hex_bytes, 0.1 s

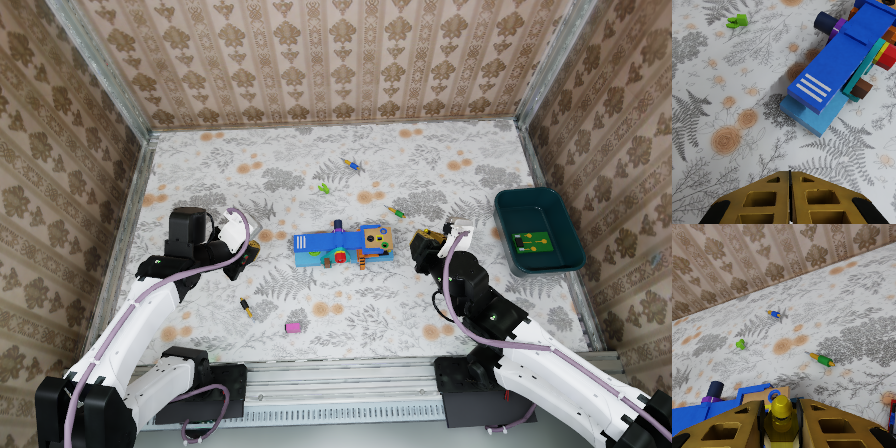R 167 754 398, -25 30 92, 91 39 12, 18. L -199 789 393, 54 67 51, 69 0 -73, 0. Camera 939, -2 87 49, 100 2 0

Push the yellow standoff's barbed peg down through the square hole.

8077DA82787C81B74CF3A800800800800800800FFF
